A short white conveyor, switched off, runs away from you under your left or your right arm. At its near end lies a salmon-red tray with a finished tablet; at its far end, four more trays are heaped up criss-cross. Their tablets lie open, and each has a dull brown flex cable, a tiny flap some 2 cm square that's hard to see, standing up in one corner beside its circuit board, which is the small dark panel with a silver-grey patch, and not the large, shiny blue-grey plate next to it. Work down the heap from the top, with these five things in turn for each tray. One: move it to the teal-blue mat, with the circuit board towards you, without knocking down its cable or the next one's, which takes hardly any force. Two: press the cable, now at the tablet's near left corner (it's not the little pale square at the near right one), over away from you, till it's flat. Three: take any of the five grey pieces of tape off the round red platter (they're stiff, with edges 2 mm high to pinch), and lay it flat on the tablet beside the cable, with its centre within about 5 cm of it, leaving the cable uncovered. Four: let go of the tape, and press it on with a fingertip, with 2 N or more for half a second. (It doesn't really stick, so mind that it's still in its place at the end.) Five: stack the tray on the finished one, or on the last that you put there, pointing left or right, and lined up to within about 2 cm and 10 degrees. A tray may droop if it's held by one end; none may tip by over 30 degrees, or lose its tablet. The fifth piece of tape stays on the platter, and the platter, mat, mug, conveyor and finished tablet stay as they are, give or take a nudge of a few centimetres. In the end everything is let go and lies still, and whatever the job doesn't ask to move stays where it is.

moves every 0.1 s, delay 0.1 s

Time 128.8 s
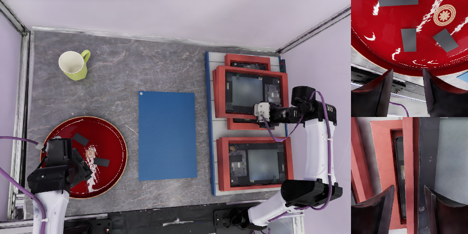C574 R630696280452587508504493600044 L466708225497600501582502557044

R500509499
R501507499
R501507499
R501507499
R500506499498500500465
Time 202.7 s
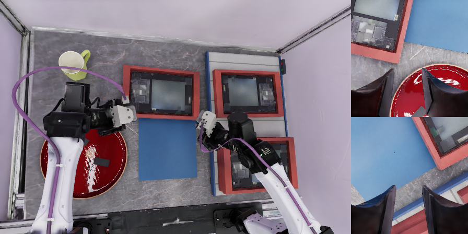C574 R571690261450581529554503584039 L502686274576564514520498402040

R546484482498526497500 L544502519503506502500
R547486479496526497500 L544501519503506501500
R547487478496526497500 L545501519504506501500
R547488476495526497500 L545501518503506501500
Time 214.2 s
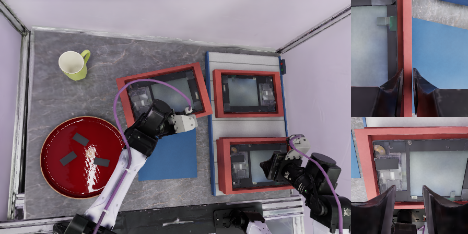C574 R625672237499588548600500501039 L547697273574563526530504405012

L517451510511467488490
L517453510511466488490
L519456512511465488490
L520461513510465488490
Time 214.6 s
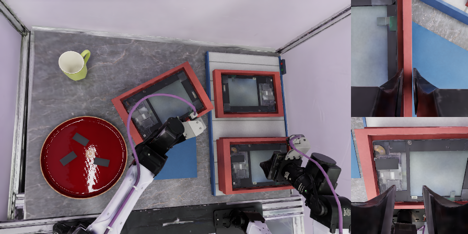C574 R625672237499588548600500501039 L552696268564563543554503416012

L520464513509464489490
L520467514508463489490
L520470516508463490490
L521473518507462491490
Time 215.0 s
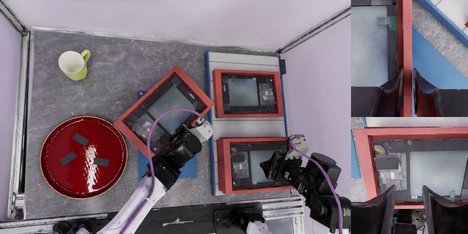C574 R625672237499588548600500501039 L559695264551563558574501433012

L520477517506462492490
L517481514505462494490
L514484512504462495490
L511486511504462497490
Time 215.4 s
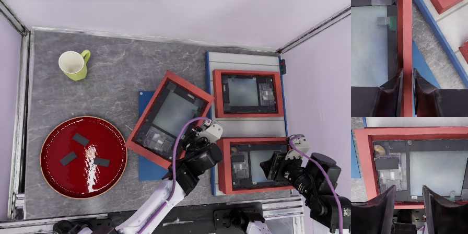C574 R625672237499588548600500501039 L567695263535563569590499456012

L507491511505464498490
L501497512505466499490
L494506514505470500490
L490512517506474501490
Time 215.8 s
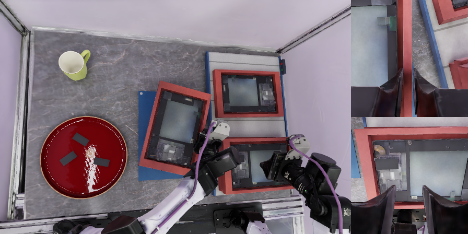C574 R625672237499588548600500501039 L574698263517565574598496481012

L488515519507478501490
L489514520508481501490
L491509520508484501490
L493505519509487500490
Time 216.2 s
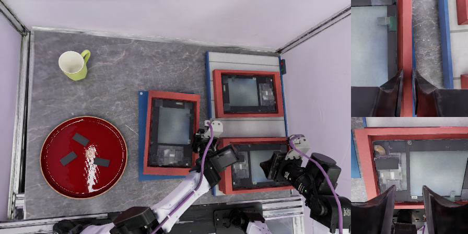C574 R625672237499588548600500501039 L573710264504568573600498496012

L493501517508490500490
L493500514508492501490
L493500513507493501490
L492503512506494502490
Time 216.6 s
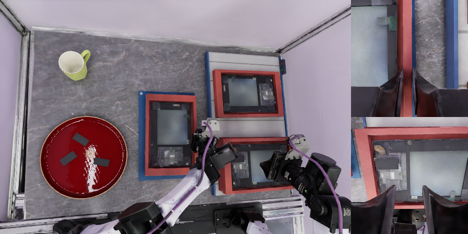C574 R625672237499588548600500501039 L573715264501569573600498501012

L491504510506494502514
L491504509505494502508
L491503509505495502507
L491503508504495502500
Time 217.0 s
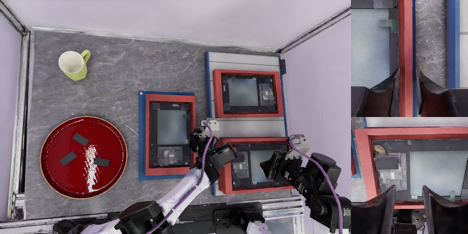C574 R625672237499588548600500501039 L573715265501568573600498501021

L492493508504495502500
L492483508504495502500
L490464506504495500500
L489446505504495499500
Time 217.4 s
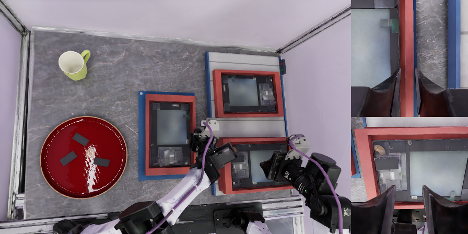C574 R625672237499588548600500501039 L573715265500568573600499501020

L479441494502495498487
L469438484500495497487
L462447476498496497492
L458465470496496498500
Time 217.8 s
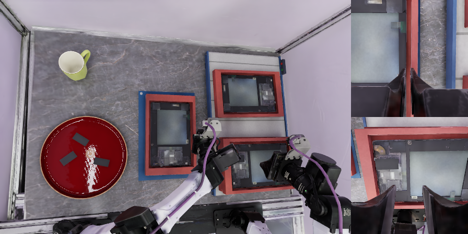C574 R625672237499588548600500501039 L569704262499569572600498503004

L457486467494497500500
L467500474494497502500
L468502475494497502500
L468497475495497501500
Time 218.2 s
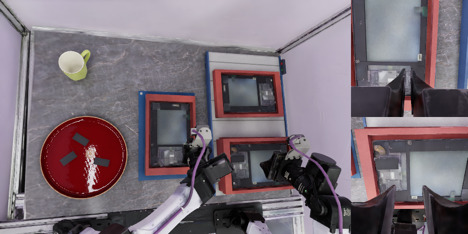C574 R625672237499588548600500501039 L559699253499574568600498504004

L463495470495497500500
L469490474496497499500
L474489478497497499500
L478492481498498499500
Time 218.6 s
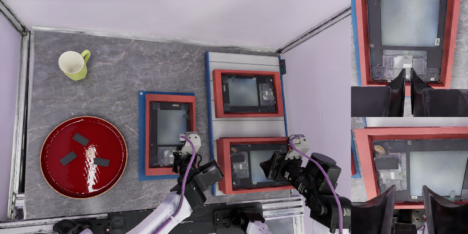C574 R625672237499588548600500501039 L549698245498578562600499505004

L477498481497498501500
L478498482497498501500
L482496486
L484496489499498501500
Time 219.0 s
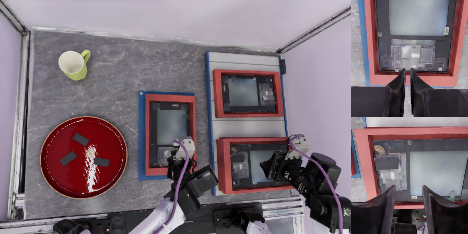C574 R625672237499588548600500501039 L545699240498581559600499504004

L485496490
L486496491
L486497491500498501500
L485496491
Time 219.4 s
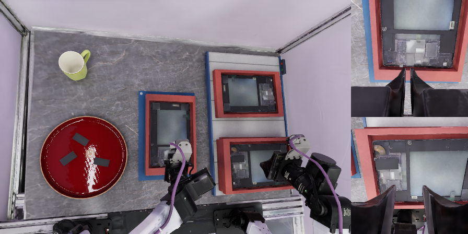C574 R625672237499588548600500501039 L543699237498582558600500504004

L488496494500497501500
L490496495
L492497497
L493497498
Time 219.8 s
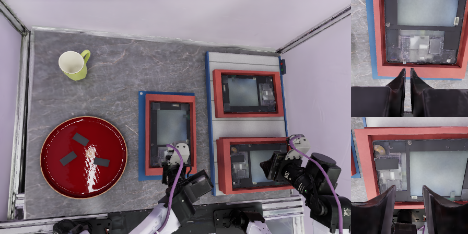C574 R625672237499588548600500501039 L541699236497582557600500505004

L493496499
L493496499
L494496499
L495496500
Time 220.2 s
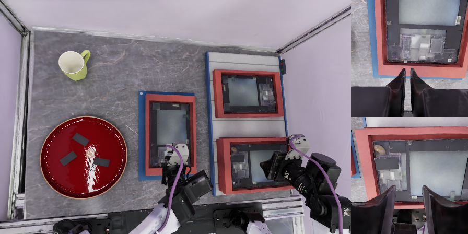C574 R625672237499588548600500501039 L541698235497583556600500506004

L496498501
L496500502
L497501502
L498501502
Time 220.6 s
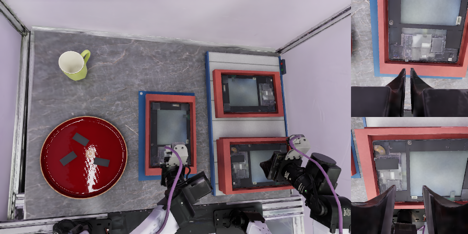C574 R625672237499588548600500501039 L540698235496582557600500507004

hold
hold
hold
L494500494499500500500
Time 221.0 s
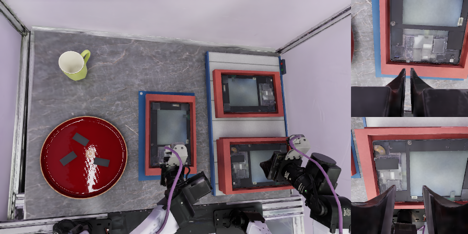C574 R625672237499588548600500501039 L539698235495582557600501507004

L489500489497500500500
L486500486497500500500
L488498486496500499500
L490499486496501499500
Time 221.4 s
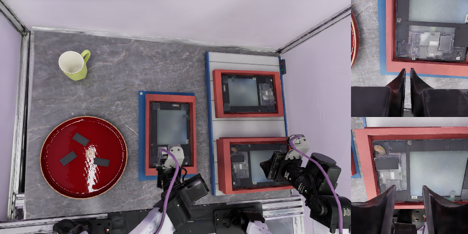C574 R625672237499588548600500501039 L536698233494582557600502507004

L493501487496501499500
L496503489495501499500
L498503489495501499500
L498503489495501499500
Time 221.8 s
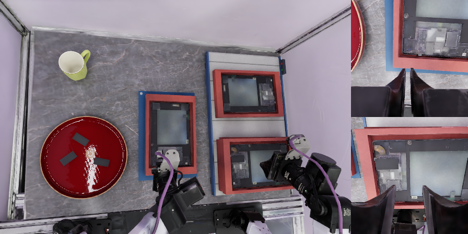C574 R625672237499588548600500501039 L533697231494582556600502507004

L496503488495501499500
L496502487495501499500
L498502489496501499500
L501502491496501499500
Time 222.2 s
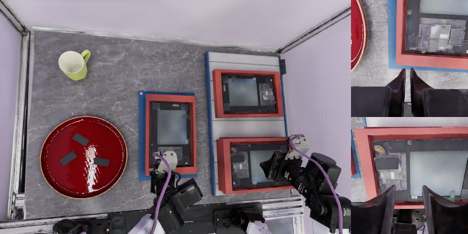C574 R625672237499588548600500501039 L531697229494583555600503507004

L502503493496501499500
L503503494496501499500
L503503494496501499500
L503503494496501499500
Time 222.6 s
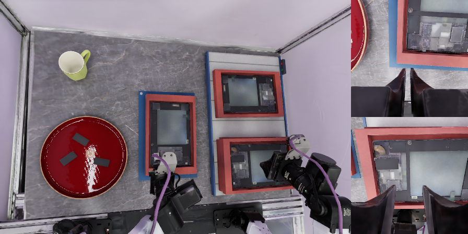C574 R625672237499588548600500501039 L530697228494583555600503507004

L503503495497501499500
L502502497
L502501499
hold
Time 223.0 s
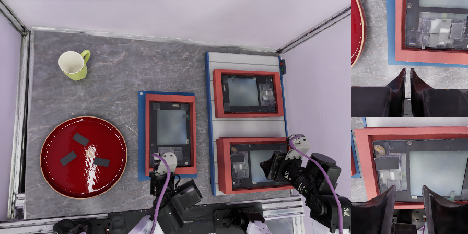C574 R625672237499588548600500501039 L531697227495585553600502506004

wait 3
L502505501
L504509502
L508521503500502500500
L513533504500504500500
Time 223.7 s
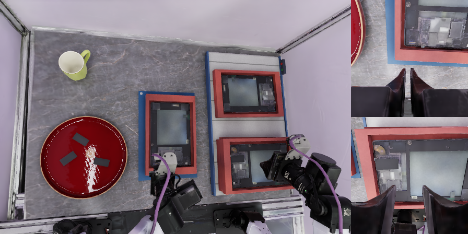C574 R625672237499588548600500501039 L531698227496585552600501506004

L513541505500504501500
L515541507501504500500
L513531512502504498500
L511522516502503497500
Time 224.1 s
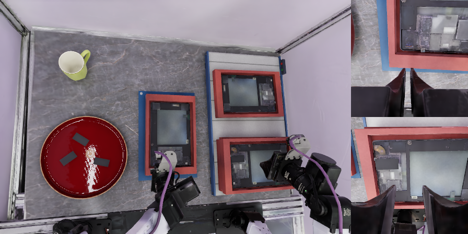C574 R625672237499588548600500501039 L533709227494586551600504504004

L509513522502502497500
L507509526
L503508529
L503506528
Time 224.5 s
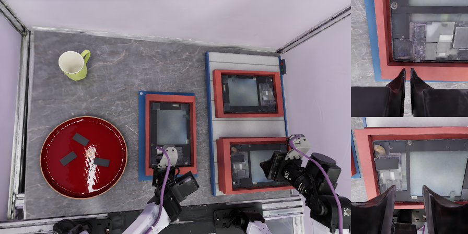C574 R625672237499588548600500501039 L535714231496586551600502503004

L505501523
L508500521502502498500
L509499522503502498500
L508499521503501498500
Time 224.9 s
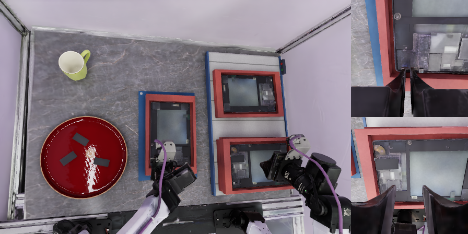C574 R625672237499588548600500501039 L534716235496586550600504502004

L507501518502501498500
L506502515502500498500
L506504512
L505503510
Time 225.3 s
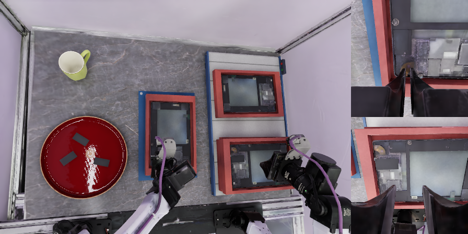C574 R625672237499588548600500501039 L534717237496586550600504502004

L503505508501500499500
L502506505500500500500
L501506505
L500506505
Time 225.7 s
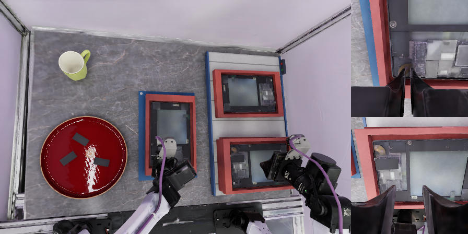C574 R625672237499588548600500501039 L535717237497586551600503501004

L500506505
L500506505
L500506505
L500506505
L500506504
L499506503
L499506502
L498506501
